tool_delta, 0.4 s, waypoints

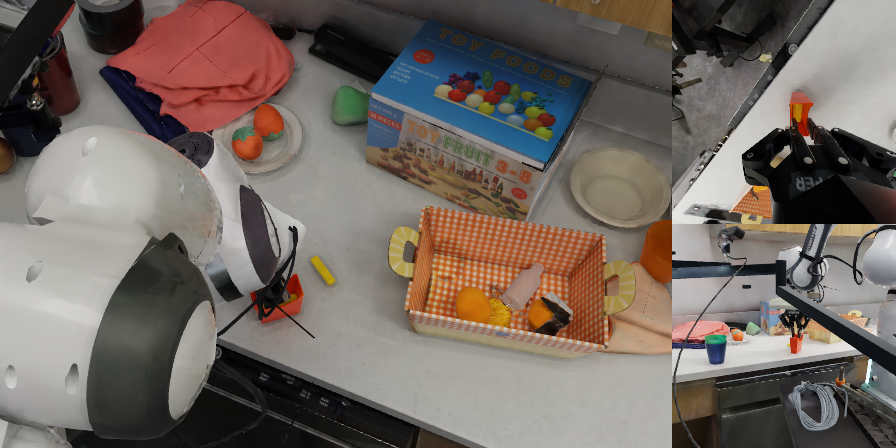R -81 986 541, 23 97 7, -31 0 95, 23. Camera 1060, 0 84 55, 100 0 0

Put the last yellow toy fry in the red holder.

R497500502500500500499
